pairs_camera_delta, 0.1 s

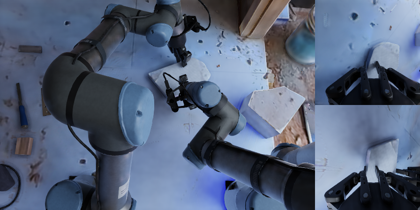R 105 -55 989, -13 -8 99, -33 -94 -11, 31. L 103 -184 1027, 23 54 81, 57 60 -56, 33. Camera 973, -1 -29 -96

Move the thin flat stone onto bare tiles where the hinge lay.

R: position x=-4 y=-5 z=-3 rotation rx=+1.0 ry=-0.8 rz=-0.4 grip=-1 | L: position x=-1 y=+3 z=-3 rotation rx=-0.5 ry=+0.0 rz=-0.6 grip=+1
